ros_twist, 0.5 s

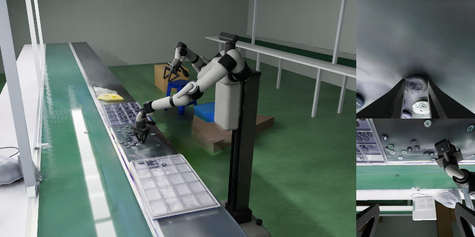R 276 -251 345, 57 -1 -82, 2 100 0, 89. L 488 -116 12, 0 -1 -100, -53 85 -1, 27. Camera 939 1685 828, -33 -88 -34, -93 36 0

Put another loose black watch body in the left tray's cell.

right_twist: {linear: {x: 0.000, y: 0.000, z: 0.000}, angular: {x: 0.00, y: 0.00, z: 0.00}}
right_gripper: {position: 0.089}
left_twist: {linear: {x: -0.005, y: -0.007, z: 0.022}, angular: {x: 0.00, y: 0.00, z: 0.00}}
left_gripper: {position: 0.020}
